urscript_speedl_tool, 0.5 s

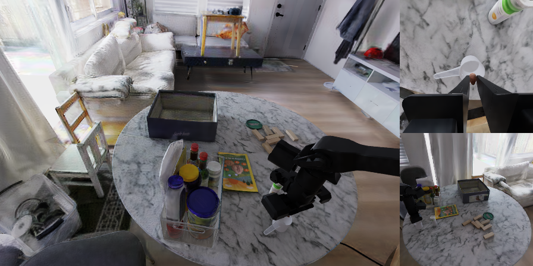R 287 515 292, 0 100 0, 94 0 34, 9. Camera 595, 4 63 78, 100 -6 0

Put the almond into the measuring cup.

speedl(in_tool([0.004, 0.002, 0.062, 0.01, 0.00, 0.01]), a=5)
rq_move(243)
